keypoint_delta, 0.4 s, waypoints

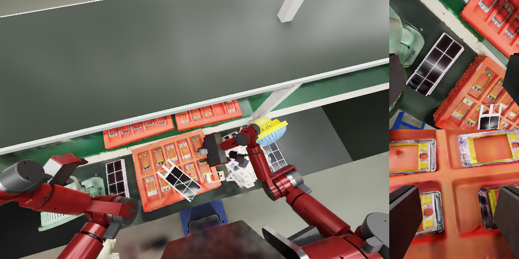R 40 806 120, -55 83 -11, -18 1 98, 55. L -460 605 29, -8 96 26, 57 -17 81, 78. Camera 904, 0 95 31, 100 0 0

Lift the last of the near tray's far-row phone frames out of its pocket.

R463496547525513501516512490
